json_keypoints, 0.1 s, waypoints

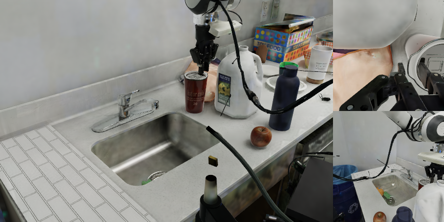R 614 -244 154, -2 1 -100, 19 98 1, 27. Camera 116 714 550, 50 -72 -47, -82 -57 0
{"arm": {"points": [617.4, -245.4, 274.0, 610.0, -266.8, 153.9, 618.9, -220.8, 154.2]}}

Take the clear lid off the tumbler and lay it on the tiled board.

{"arm": {"points": [613.9, -242.7, 270.0, 608.4, -265.9, 150.1, 618.6, -219.6, 150.0]}}
